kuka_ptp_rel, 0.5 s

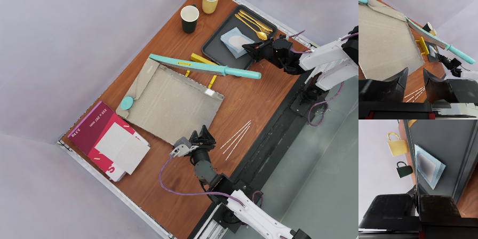R joints 4 87 17 43 22 100, 368 -305 68, 86 -30 -42, -40 14 -91, 2. L joints -3 57 23 18 32 -38, 296 177 166, 78 -58 -24, -27 -66 70, 43. Camera 268 330 954, 14 -18 -97, -78 -62 0

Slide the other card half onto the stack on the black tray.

R: PTP_REL {A1 -0.08, A2 2.63, A3 -0.82, A4 3.96, A5 -0.54, A6 -0.19}
R: GRIP(0.0)
L: PTP_REL {A1 4.29, A2 -4.01, A3 -3.02, A4 4.46, A5 0.12, A6 16.20}
L: GRIP(52.2)
